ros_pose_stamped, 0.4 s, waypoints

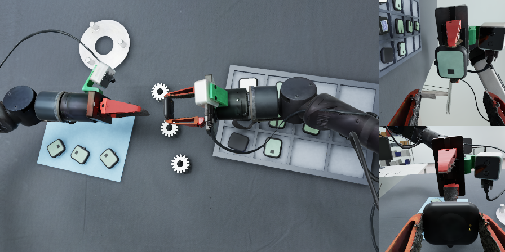R 439 -39 169, -3 100 4, 100 3 -8, 43. L 435 31 177, -7 -99 -10, -4 -10 99, 53. Camera 298 -215 852, 15 21 -97, 0 -98 -21
right_pose: {position: {x: 0.4394, y: -0.0389, z: 0.1693}, orientation: {x: -0.503, y: -0.476, z: -0.482, w: 0.537}}
right_gripper: {position: 0.0430}
left_pose: {position: {x: 0.4348, y: 0.0314, z: 0.1766}, orientation: {x: 0.742, y: -0.037, z: -0.014, w: 0.669}}
left_gripper: {position: 0.0532}

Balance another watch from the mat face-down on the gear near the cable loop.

right_pose: {position: {x: 0.4384, y: -0.0308, z: 0.1585}, orientation: {x: -0.573, y: -0.625, z: -0.280, w: 0.450}}
right_gripper: {position: 0.0297}
left_pose: {position: {x: 0.4220, y: 0.1362, z: 0.1558}, orientation: {x: 0.866, y: -0.199, z: 0.037, w: 0.458}}
left_gripper: {position: 0.0541}
